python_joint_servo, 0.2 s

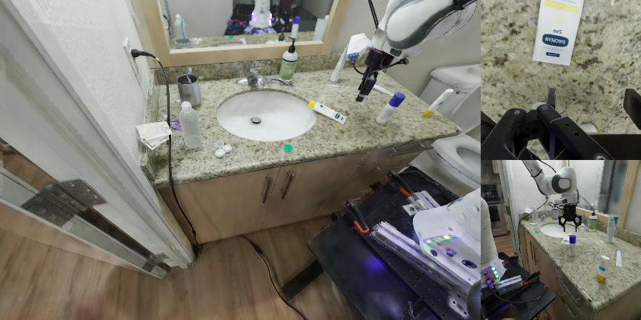R joints -5 -1 -10 -141 -9 141 137, 462 -139 102, 0 -9 -100, 55 -83 7, 70. Camera 148 584 495, 53 -34 -78, -51 -86 3
arm.servo_j([-0.093, -0.013, -0.172, -2.456, -0.151, 2.464, 2.385])
arm.gripper.move(0.070)

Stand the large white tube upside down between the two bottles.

arm.servo_j([-0.081, -0.034, -0.175, -2.580, 0.217, 2.720, 2.141])
